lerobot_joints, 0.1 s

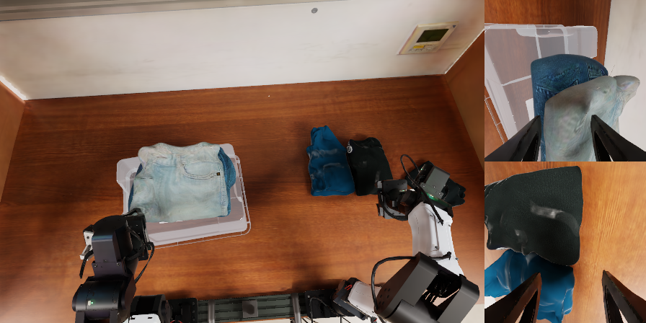R joints -37 85 50 -34 -16 55, 282 -398 96, 43 3 -90, -90 -2 -43, 55. L joints -1 39 48 -55 -5 -91, 220 263 237, 68 9 -72, 73 0 69, 47. Camera 59 13 955, 38 -1 -92, -6 -100 -1
{"right_j1.pos": -36.8, "right_j2.pos": 85.4, "right_j3.pos": 49.7, "right_j4.pos": -34.1, "right_j5.pos": -16.1, "right_j6.pos": 54.9, "right_grip.pos": 57, "left_j1.pos": -0.9, "left_j2.pos": 39.1, "left_j3.pos": 48.2, "left_j4.pos": -54.6, "left_j5.pos": -5.2, "left_j6.pos": -90.5, "left_grip.pos": 49}

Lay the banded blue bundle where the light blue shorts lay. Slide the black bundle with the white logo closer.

{"right_j1.pos": -36.8, "right_j2.pos": 85.4, "right_j3.pos": 49.7, "right_j4.pos": -34.1, "right_j5.pos": -16.1, "right_j6.pos": 54.9, "right_grip.pos": 57, "left_j1.pos": -1.8, "left_j2.pos": 38.6, "left_j3.pos": 52.2, "left_j4.pos": -59.3, "left_j5.pos": -6.1, "left_j6.pos": -90.9, "left_grip.pos": 50}
